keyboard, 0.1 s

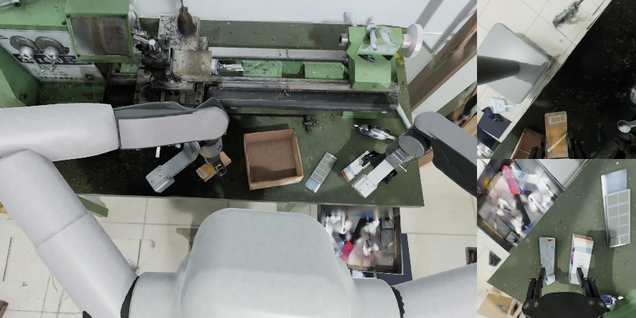R 391 921 265, 0 100 0, -64 0 77, 55. L -66 836 257, 0 100 0, -62 0 79, 37. Camera 971, 0 95 31, 100 0 0

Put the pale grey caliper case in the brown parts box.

R> d2 s2 L> x12
